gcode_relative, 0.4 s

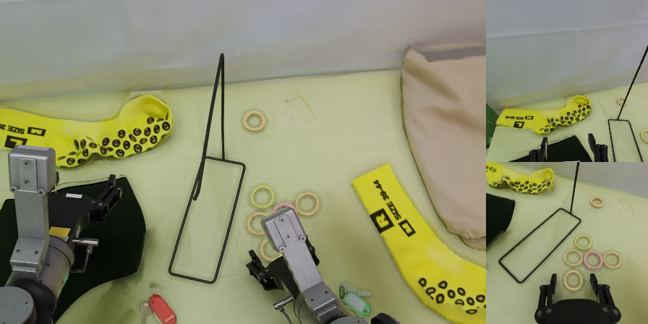R 380 -42 41, 65 26 -71, 37 -93 0, 57. L 464 218 164, 80 -12 -59, -16 -99 -1, 70. Camera 172 21 983, 35 -3 -94, -8 -100 0

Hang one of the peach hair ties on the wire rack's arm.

T1 G91 G1 X2.0 Y-1.2 Z-23.2 A-1.3 B4.6 C0.5 S55.9
